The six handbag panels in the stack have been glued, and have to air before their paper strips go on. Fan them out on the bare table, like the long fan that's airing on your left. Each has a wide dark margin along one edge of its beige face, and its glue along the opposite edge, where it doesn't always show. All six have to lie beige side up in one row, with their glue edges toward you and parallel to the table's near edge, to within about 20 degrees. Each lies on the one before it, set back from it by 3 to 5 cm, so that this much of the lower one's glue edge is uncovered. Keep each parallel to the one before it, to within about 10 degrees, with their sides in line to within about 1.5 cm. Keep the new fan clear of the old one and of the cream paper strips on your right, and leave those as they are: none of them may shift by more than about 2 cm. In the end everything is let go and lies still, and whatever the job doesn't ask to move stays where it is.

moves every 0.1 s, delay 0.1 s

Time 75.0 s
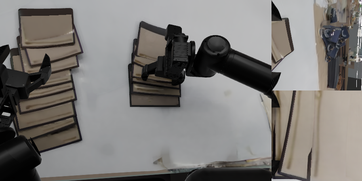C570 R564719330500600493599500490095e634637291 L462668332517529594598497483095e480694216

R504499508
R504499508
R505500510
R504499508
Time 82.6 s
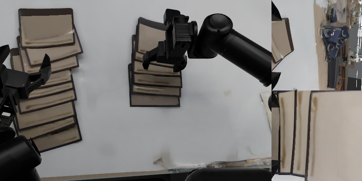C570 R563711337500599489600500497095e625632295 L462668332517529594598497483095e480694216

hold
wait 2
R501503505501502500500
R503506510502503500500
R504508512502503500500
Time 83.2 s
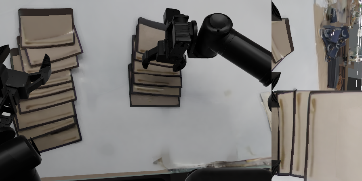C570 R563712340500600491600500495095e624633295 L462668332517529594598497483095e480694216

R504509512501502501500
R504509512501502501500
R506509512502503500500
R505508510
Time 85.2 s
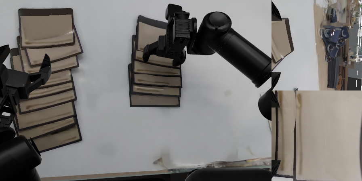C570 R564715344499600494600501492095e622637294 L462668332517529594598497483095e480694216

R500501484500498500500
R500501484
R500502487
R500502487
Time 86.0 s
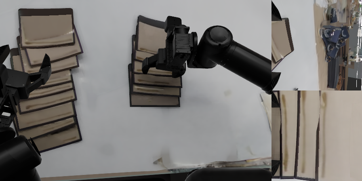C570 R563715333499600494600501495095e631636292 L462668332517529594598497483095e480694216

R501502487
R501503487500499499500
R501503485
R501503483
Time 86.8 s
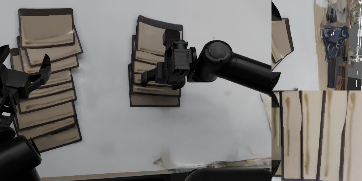C570 R562715322500600495600500498095e637635291 L462668332517529594598497483095e480694216

R501509489
R502509490
R502511494500500498500
R502513497
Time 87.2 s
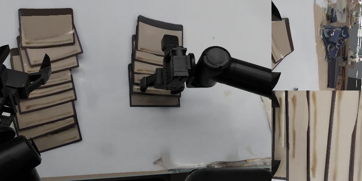C570 R562718319500600496600500498095e637636290 L462668332517529594598497483095e480694216

R501510498
R502506500e498496502
R502503503e497494503
R503502506
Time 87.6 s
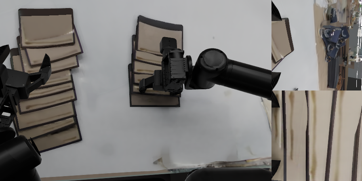C570 R562720319501600495600499499095e636636291 L462668332517529594598497483095e480694216

R501502508
R500502508
R501500503
R502499497
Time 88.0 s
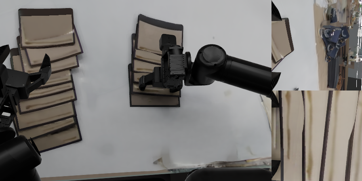C570 R562720322501600495600499499095e635635291 L462668332517529594598497483095e480694216

R502493495499501500500
R502488497498501501500
R501486500
R501487504
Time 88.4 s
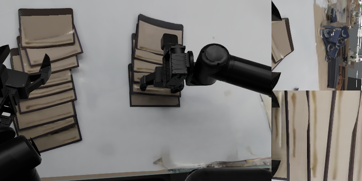C570 R562716320500600494600500498095e636634291 L462668332517529594598497483095e480694216

R501488507
R501488510
R501488509
R501488509
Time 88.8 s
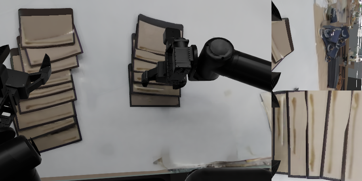C570 R562711323500600493600500498095e636632292 L462668332517529594598497483095e480694216

R501492506
R500497503
hold
hold
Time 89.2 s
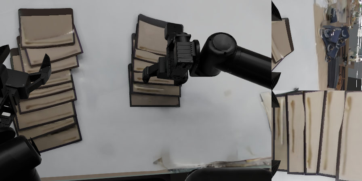C570 R562709325500600494600500498095e636630292 L462668332517529594598497483095e480694216

hold
R502495500
R503489500
R504485500
R505485500502500500500
R505485500
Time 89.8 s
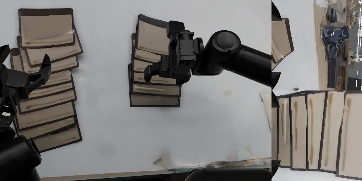C570 R564705324500600494600500498095e637628292 L462668332517529594598497483095e480694216

R504489500
R504489501
R505487500501500500500e505487499
R504485501e506485498
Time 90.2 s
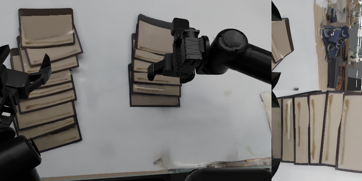C570 R565699324500600495600500498095e640626291 L462668332517529594598497483095e480694216

R506486500502500500500
R506488500
R505490500
R504489500501500500500
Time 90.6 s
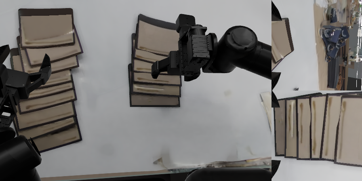C570 R566694324500600497600500498095e642622290 L462668332517529594598497483095e480694216

R505487500
R504485500502500500500
R504485501e505492497
R504485500e506496497
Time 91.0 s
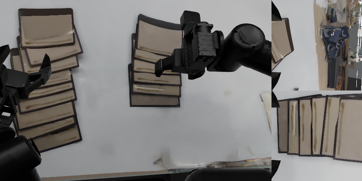C570 R568689324500600499600500499095e643620289 L462668332517529594598497483095e480694216

R504489500501500500500
R501496499
hold
hold
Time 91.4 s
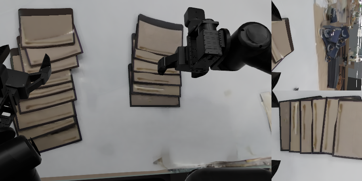C570 R569686324500600500600500499095e645620289 L462668332517529594598497483095e480694216

hold
hold
hold
hold
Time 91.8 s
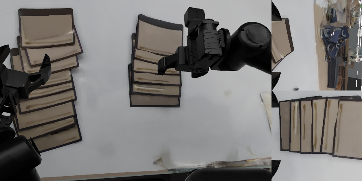C570 R569686324500600500600500499095e645620289 L462668332517529594598497483095e480694216

hold
hold
hold
hold
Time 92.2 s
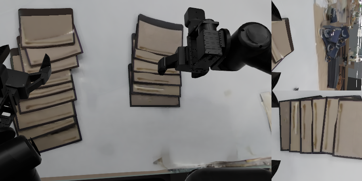C570 R569686324500600500600500499095e645620289 L462668332517529594598497483095e480694216

hold
hold
hold
hold
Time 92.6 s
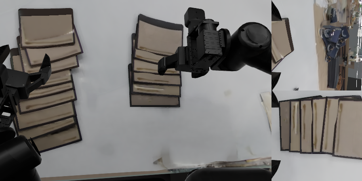C570 R569686324500600500600500499095e645620289 L462668332517529594598497483095e480694216

done
